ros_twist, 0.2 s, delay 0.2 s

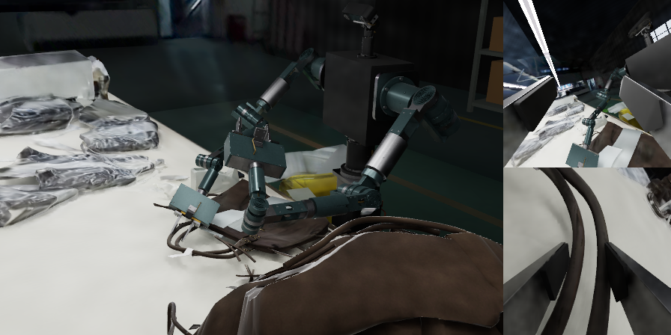R 693 45 58, 62 45 -64, 78 -42 47, 35. L 532 316 481, -26 -87 41, -94 14 -31, 70. Camera 1028 1677 894, -32 -88 -34, -94 34 0

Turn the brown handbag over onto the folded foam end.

right_twist: {linear: {x: -0.005, y: -0.001, z: 0.055}, angular: {x: 0.01, y: -0.09, z: 0.02}}
right_gripper: {position: 0.000}
left_twist: {linear: {x: 0.000, y: 0.000, z: 0.000}, angular: {x: 0.00, y: 0.00, z: 0.00}}
left_gripper: {position: 0.069}
